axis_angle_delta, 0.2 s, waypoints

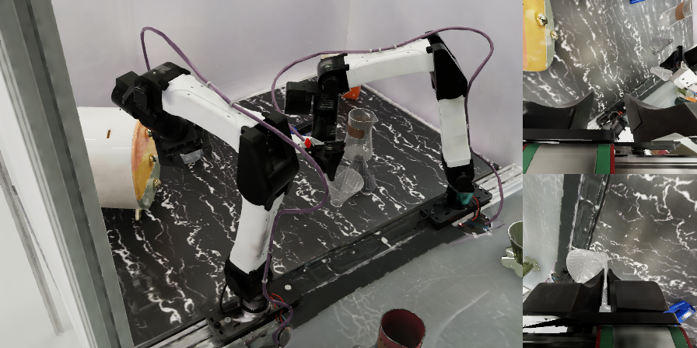R 153 2 134, -36 30 -88, 89 39 -23, 5. L 246 296 253, 38 -54 -75, -45 -82 36, 60. Camera -616 690 938, 66 -43 -62, -54 -84 0

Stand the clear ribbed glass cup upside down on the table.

right position: 1.2 1.1 1.1; rotation: 0.65 -0.72 0.23 15.3; gripper: 0.0
left position: 0.0 0.0 0.0; gripper: 6.0
